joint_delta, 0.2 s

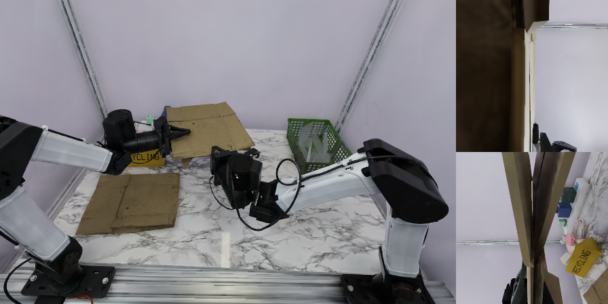R joints 73 113 67 44 51 92, 278 53 238, 93 37 -1, -1 -1 -100, 6. L joints -20 89 39 49 46 -92, 344 146 244, 41 -91 -1, 3 1 100, 11. Camera -207 31 640, 77 -2 -64, 1 -100 5

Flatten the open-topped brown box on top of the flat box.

R499495499491490499494 L539487475500527511499
